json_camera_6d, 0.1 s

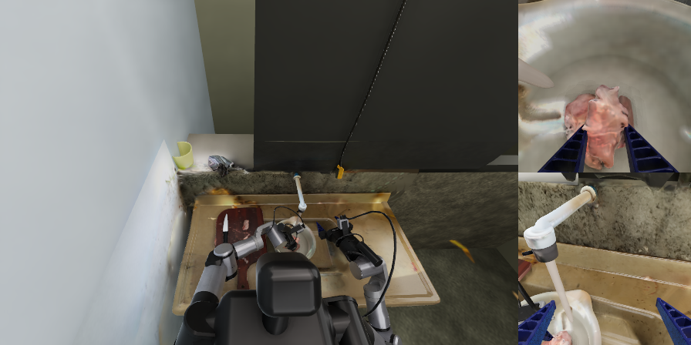R 340 241 1031, -30 -48 82, 95 -22 22, 103. L 201 406 1203, 49 37 79, 45 67 -59, 38. Camera 1216, 3 -68 -73
{"right": {"position": [0.340, 0.241, 1.031], "rotation": [-0.074, -0.850, -0.521, 0.951, -0.217, 0.220], "gripper": 0.103}, "left": {"position": [0.201, 0.406, 1.203], "rotation": [0.744, -0.649, -0.158, 0.454, 0.665, -0.593], "gripper": 0.038}}

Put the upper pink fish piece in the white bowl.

{"right": {"position": [0.340, 0.241, 1.031], "rotation": [-0.074, -0.850, -0.521, 0.951, -0.217, 0.220], "gripper": 0.103}, "left": {"position": [0.200, 0.406, 1.204], "rotation": [0.742, -0.652, -0.153, 0.459, 0.661, -0.593], "gripper": 0.037}}
